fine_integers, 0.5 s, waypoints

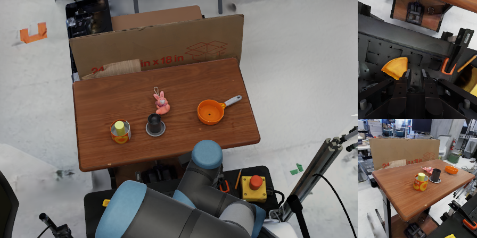R 332 -51 45, 0 -1 -100, 31 -95 1, 20. Camera -124 81 1364, 48 -6 -88, -13 -99 0
33232,-5050,4512,30968,4948,8,1960

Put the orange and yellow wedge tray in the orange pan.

32588,-3437,4206,30947,4928,25,1956
